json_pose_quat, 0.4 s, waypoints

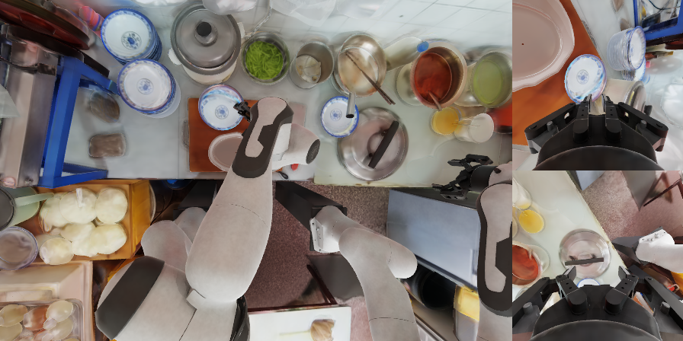R 255 -508 350, -1 0 -100, -82 57 1, 85. L 455 129 177, 42 52 -74, 47 57 67, 23. Camera 318 185 969, -9 -14 -99, 2 -99 14
{"right": {"position": [0.255, -0.508, 0.350], "rotation": [0.003, 0.462, -0.887, -0.002], "gripper": 0.085}, "left": {"position": [0.455, 0.129, 0.177], "rotation": [0.118, 0.313, 0.879, 0.339], "gripper": 0.023}}

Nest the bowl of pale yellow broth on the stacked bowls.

{"right": {"rotation": [0.004, 0.462, -0.887, -0.002]}, "left": {"position": [0.406, -0.025, 0.156], "rotation": [0.179, 0.479, 0.804, 0.304]}}
